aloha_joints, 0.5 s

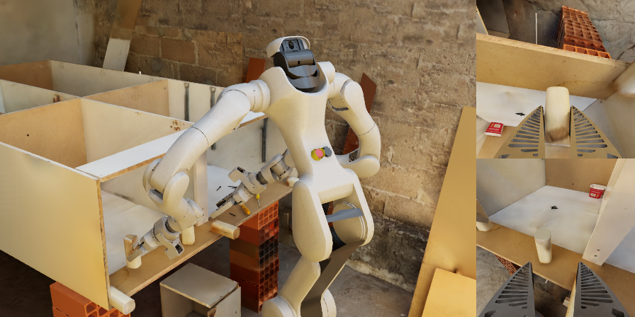R joints -66 -33 -36 -131 15 -47 -3, 391 57 168, 55 53 -65, 72 -70 4, 84. L joints 95 64 21 -118 107 23 -52, 336 435 106, 64 36 -68, -53 84 -6, 48. Base. Camera -1198 945 1057, 80 -50 -34, -53 -85 0
[1.653, 1.109, 0.365, -2.068, 1.868, 0.406, -0.912, 0.40, -1.153, -0.584, -0.637, -2.289, 0.256, -0.827, -0.046, 0.70, 0.000, 0.000, 0.000]

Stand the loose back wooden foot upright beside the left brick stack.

[1.568, 0.990, 0.455, -1.918, 1.951, 0.414, -0.843, 0.05, -1.153, -0.584, -0.637, -2.289, 0.256, -0.827, -0.046, 0.71, 0.000, 0.000, 0.000]
